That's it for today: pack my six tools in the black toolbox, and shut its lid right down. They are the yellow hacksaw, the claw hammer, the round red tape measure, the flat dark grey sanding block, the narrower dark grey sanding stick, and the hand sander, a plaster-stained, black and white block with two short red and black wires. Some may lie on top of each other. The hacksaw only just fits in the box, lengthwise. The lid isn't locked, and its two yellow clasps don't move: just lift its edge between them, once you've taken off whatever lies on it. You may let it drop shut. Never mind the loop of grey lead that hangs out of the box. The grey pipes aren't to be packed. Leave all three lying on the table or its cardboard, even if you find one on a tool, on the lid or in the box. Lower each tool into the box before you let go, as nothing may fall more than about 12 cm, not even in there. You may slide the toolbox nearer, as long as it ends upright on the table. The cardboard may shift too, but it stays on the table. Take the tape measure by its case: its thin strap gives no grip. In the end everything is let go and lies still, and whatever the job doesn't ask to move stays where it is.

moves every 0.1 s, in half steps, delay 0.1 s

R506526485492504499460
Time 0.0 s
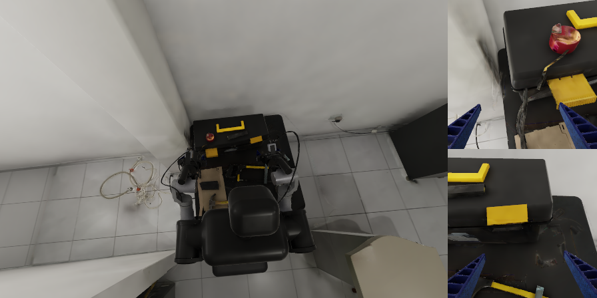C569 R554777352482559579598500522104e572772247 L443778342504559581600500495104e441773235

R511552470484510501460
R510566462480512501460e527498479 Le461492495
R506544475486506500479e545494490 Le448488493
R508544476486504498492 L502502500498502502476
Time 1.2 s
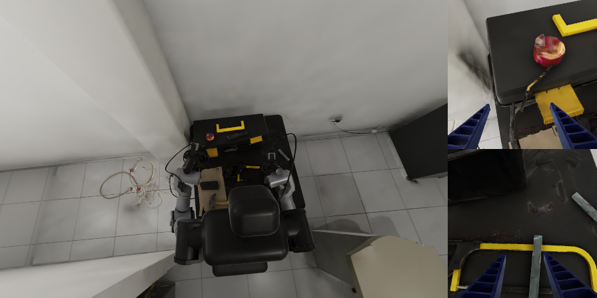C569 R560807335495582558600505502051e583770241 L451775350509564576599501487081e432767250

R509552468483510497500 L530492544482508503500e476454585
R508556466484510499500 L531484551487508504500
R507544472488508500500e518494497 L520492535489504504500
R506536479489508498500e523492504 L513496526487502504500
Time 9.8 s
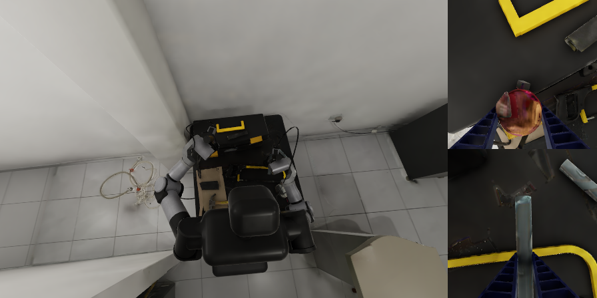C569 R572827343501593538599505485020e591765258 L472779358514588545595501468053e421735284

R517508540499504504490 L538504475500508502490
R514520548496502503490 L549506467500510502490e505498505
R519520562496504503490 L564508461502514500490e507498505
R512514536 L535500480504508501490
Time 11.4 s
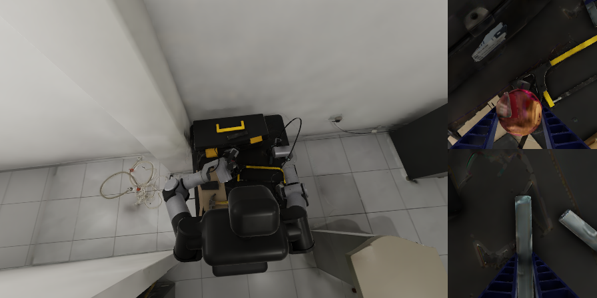C569 R580840364499594534598508481020e584756281 L502799332523588541586502449053e429746280

L514536473498504500490
L520544472500504500490
L523558459498506500490
L514536475
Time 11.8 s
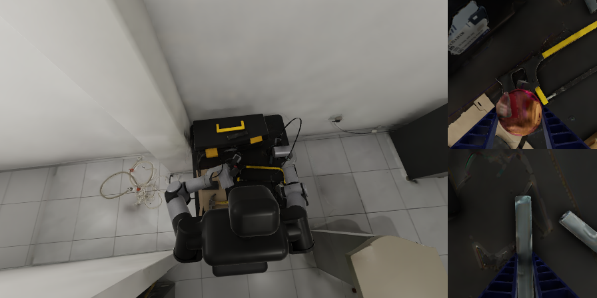C569 R580840364499594534598508481020e584756281 L506808326524589540584502446053e430750277

R498500500500500500518 L512538476498502500490
R498500500500500500518 L517546471500502500490
R500500500500500500514 L521560458496506501490
L514536475
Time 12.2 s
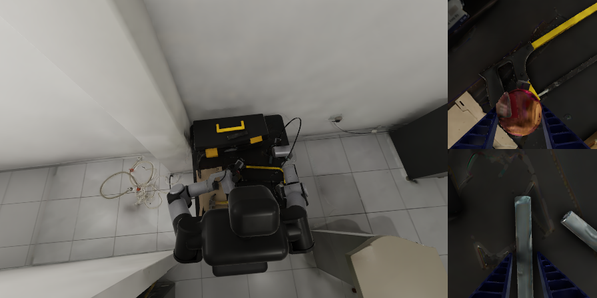C569 R579840365499594534598508481035e583756281 L509817319525589538583501444053e432755273

L512536476e508522476
L517546469502504500490e511528470
L519560454498508500490
L510536474
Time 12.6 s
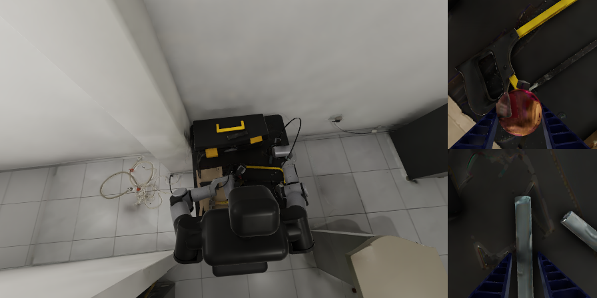C569 R579840365499594534598508481036e583756281 L513826313526589537581501441053e435759268

L506530477
L508530478502502500490
L507534470
L507526481
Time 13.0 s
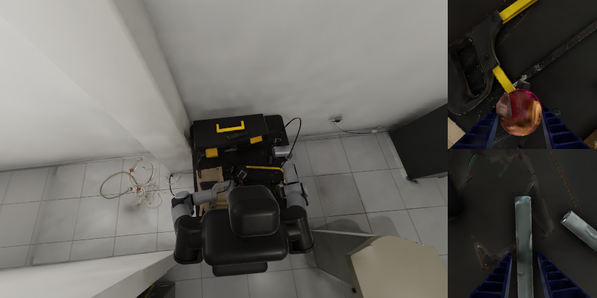C569 R579840365499594534598508481036e583756281 L515833307527589536580501439053e436762265

L506522485500502500490
L504516487
L502512489
L503508493
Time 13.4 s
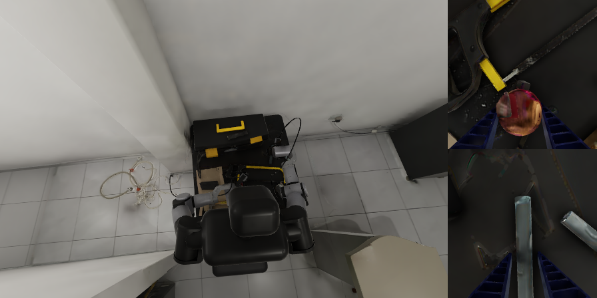C569 R579840365499594534598508481036e583756281 L516837304527589536579501439053e437764263

L501508496
L501508496
L503508493500502498490
L503508495
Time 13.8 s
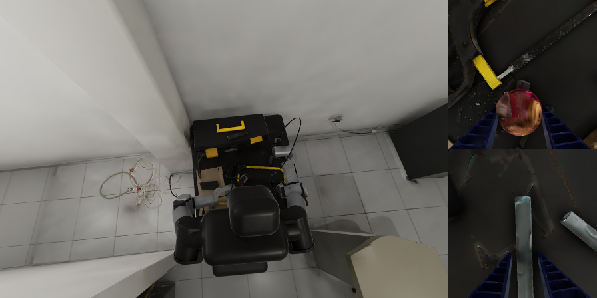C569 R579840365499594534598508481036e583756281 L517839303528589536579500438053e437764262

L497508496
L496504499500500502518
L498500502500500502518
L499500504502500500515
